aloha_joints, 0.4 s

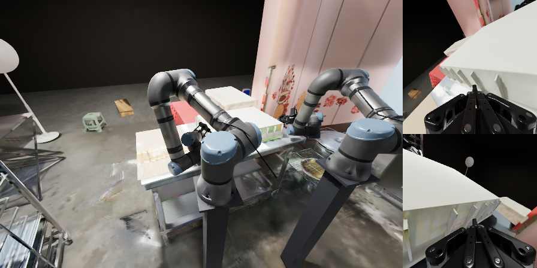R joints -105 -161 -96 39 147 -60, 664 -383 73, 63 70 -33, 77 -49 41, 0. L joints -58 -158 -133 66 38 69, 553 237 73, 78 -45 -43, -62 -64 -45, 0. Camera -411 431 671, 84 -15 -51, -18 -98 0
[-1.010, -2.761, -2.327, 1.158, 0.656, 1.198, 0.00, -1.833, -2.806, -1.684, 0.682, 2.572, -1.046, 0.00]

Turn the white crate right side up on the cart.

[-1.034, -2.533, -2.412, 0.891, 0.697, 1.220, 0.00, -1.814, -2.637, -1.778, 0.457, 2.531, -1.100, 0.00]
